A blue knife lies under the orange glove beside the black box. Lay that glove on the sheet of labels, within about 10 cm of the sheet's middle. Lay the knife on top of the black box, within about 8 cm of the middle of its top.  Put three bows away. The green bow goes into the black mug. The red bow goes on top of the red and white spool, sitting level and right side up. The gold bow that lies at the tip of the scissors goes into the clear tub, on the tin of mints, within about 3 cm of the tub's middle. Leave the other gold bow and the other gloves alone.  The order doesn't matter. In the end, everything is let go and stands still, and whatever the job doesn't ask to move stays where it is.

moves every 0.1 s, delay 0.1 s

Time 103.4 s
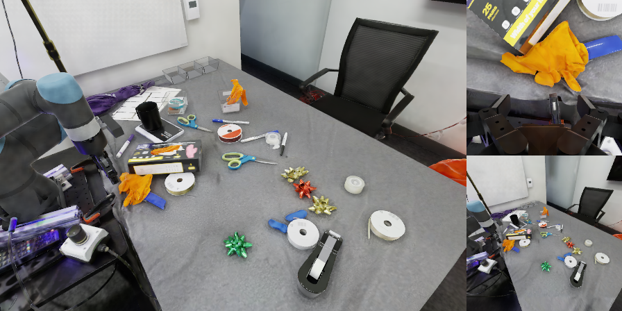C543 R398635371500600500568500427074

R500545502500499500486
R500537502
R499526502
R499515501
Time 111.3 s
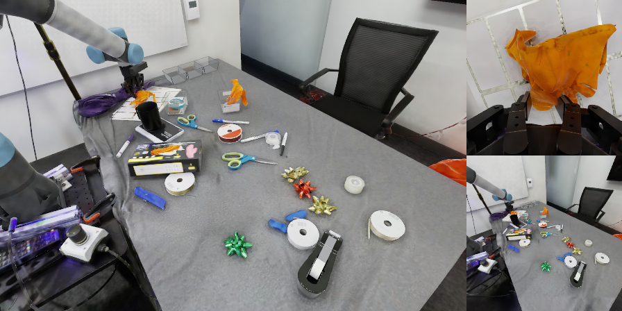C543 R369648523500600500459500409040

R499502499500500500512
R499502499
hold
hold
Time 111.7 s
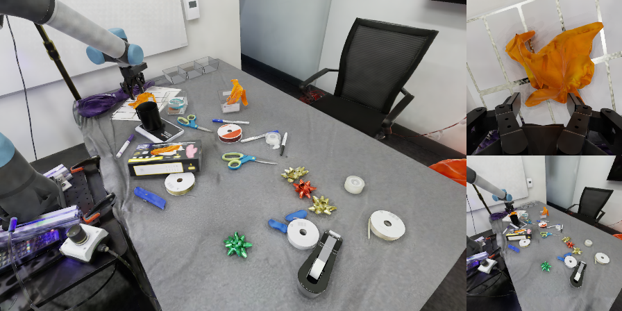C543 R369648522500600500459500409060

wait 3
R500493500
R500486500
R500467500
R500450501
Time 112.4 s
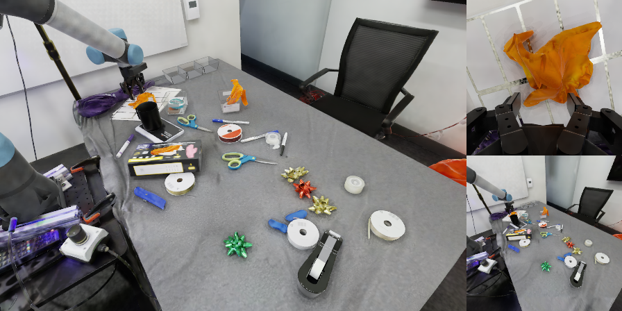C543 R368648522500600500459500409060

R502436496
R504427491
R512428470
R520432450
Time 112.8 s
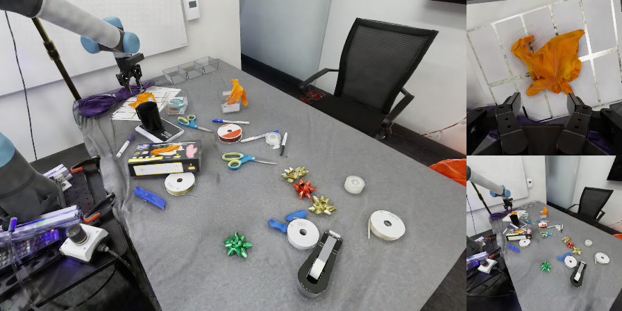C543 R368633520500600499459499409060

R528443429
R533453413501501500500
R536465402500502500500
R538474396
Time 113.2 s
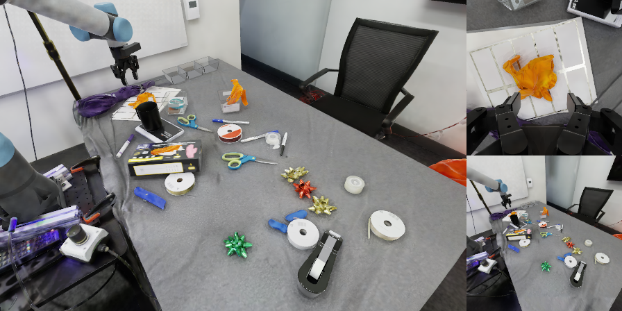C543 R374621506500600500459500409060

R539481393500503500500
R539487391501503500500
R539491391501503500500
R539495390501503500500
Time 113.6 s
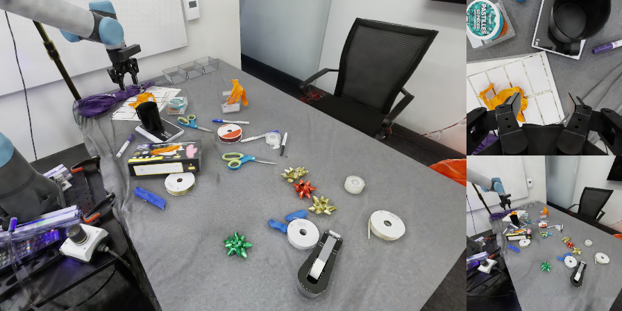C543 R384616478500600499457499410060

R539498390501504500500
R539501390501504499500
R538504391500504499500
R538506391500504499500
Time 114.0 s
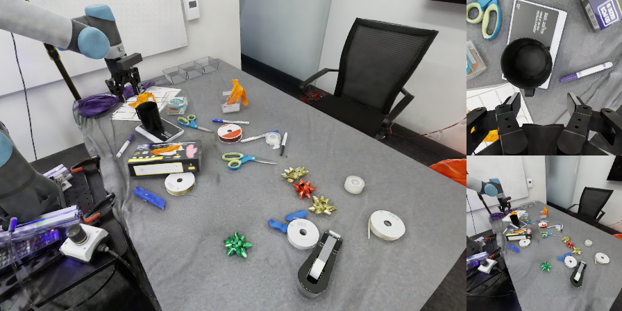C543 R392616454500600500455500411060

R538508391500504500500
R538510391500504500500
R538512391501503500500
R538514391501503499500
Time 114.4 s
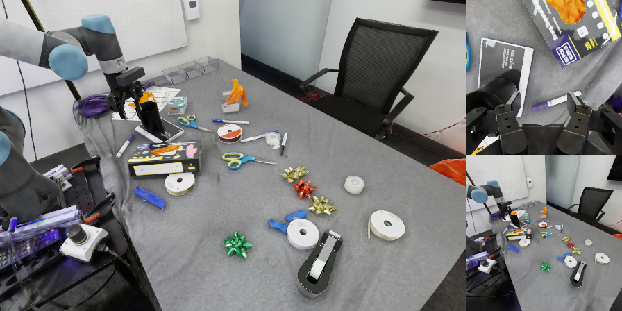C543 R403618425499600500452499412060

R537516392501503499500
R537518392500503499500
R537522393500503499500
R536524394500503500500
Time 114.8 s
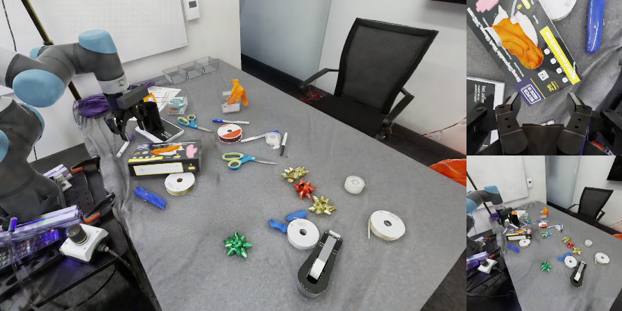C543 R412623399500600500450500414060

R534527401
R531529408
R525531424
R521532437500502500500
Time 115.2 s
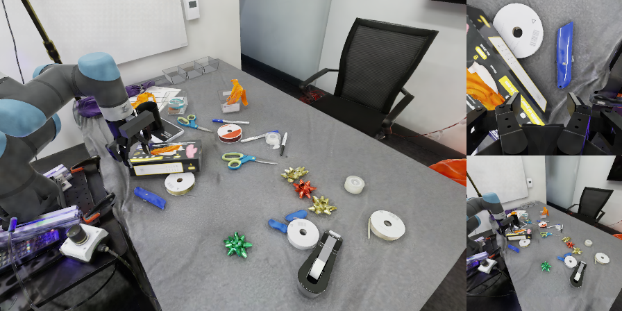C543 R420629376500600500448500414060

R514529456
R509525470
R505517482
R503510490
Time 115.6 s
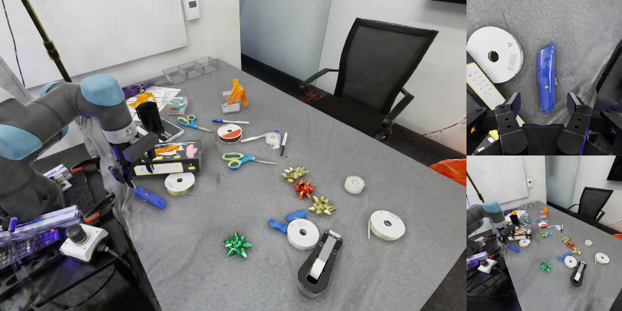C543 R423636366500600500447500415060

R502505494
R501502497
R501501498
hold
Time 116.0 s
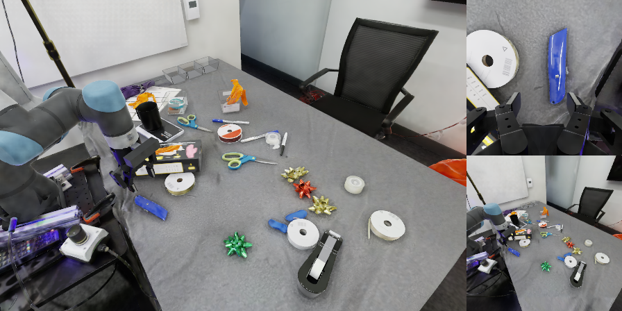C543 R424637365500600500447500415060

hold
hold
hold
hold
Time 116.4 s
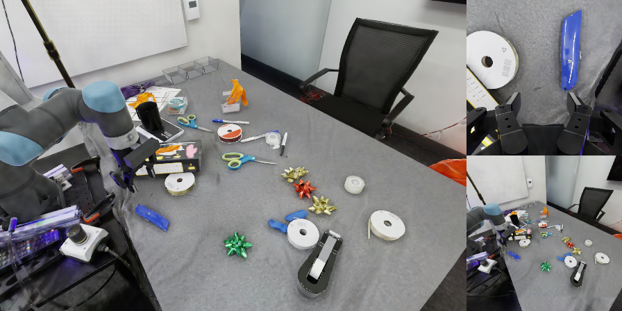C543 R424638365500600500447500415060

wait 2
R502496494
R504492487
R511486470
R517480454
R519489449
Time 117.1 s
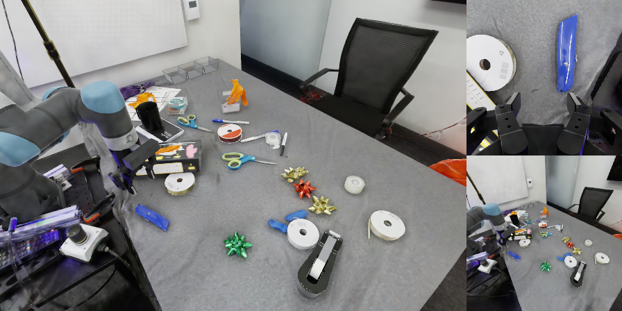C543 R425636361499600500447500415060

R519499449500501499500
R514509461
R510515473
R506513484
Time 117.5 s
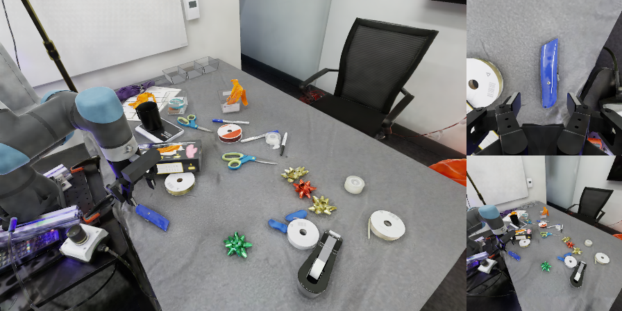C543 R429636350500600500446500416060

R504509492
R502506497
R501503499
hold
